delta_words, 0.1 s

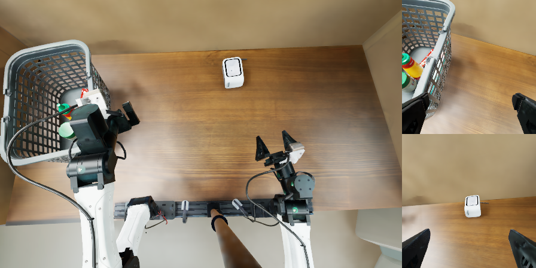R 242 708 204, -25 0 97, 95 18 25, 102. L -280 583 253, -22 58 79, 94 -8 32, 101. Camera 905, -1 96 29, 100 2 0

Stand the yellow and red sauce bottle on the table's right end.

L left 37 up 24 away 13 tipnear 3 ccw 4
